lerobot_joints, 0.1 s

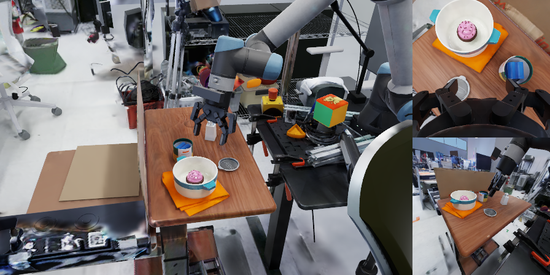R joints -189 -63 108 -145 -73 -58, 636 103 91, 22 26 -94, 77 -64 0, 85. Camera 758 949 675, -11 -82 -56, -99 12 2
{"j1.pos": -189.5, "j2.pos": -63.5, "j3.pos": 108.1, "j4.pos": -145.1, "j5.pos": -72.9, "j6.pos": -57.9, "grip.pos": 100}

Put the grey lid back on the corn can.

{"j1.pos": -182.9, "j2.pos": -63.2, "j3.pos": 107.7, "j4.pos": -137.7, "j5.pos": -85.6, "j6.pos": -52.8, "grip.pos": 100}
